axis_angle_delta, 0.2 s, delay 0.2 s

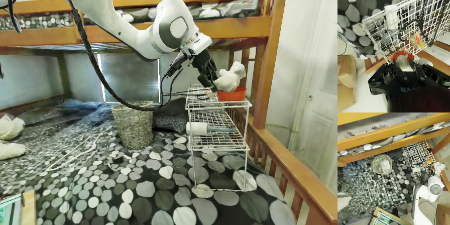R 772 -66 429, 58 -14 -80, 77 41 49, 51. Camera 224 -488 528, 57 77 -30, 80 -60 -1

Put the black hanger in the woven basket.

position: -2.5 0.7 3.3; rotation: 0.60 -0.24 -0.76 0.1; gripper: 5.3
